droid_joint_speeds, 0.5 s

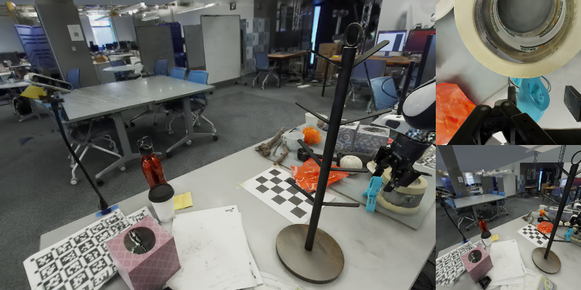R joints -31 28 5 -122 23 156 -93, 544 -253 103, 19 11 -97, -71 70 -6, 58. Camera 440 469 542, 70 -55 -46, -64 -77 -6

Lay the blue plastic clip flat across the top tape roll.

[0.00, 0.02, 0.00, 0.01, 0.00, 0.02, 0.00, 0.34]
